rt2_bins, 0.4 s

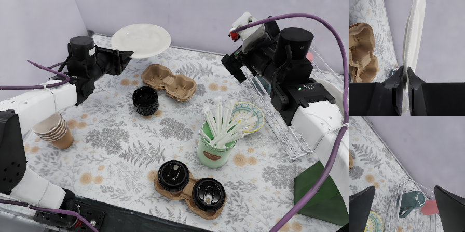R 484 -97 302, 82 51 -24, 55 -61 57, 91. L 484 256 206, 93 -10 -36, 36 -2 93, 5. Camera -31 -23 750, 51 13 -85, 24 -97 0

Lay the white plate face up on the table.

0 149 99 110 143 154 103 0 133 154 99 130 131 157 255
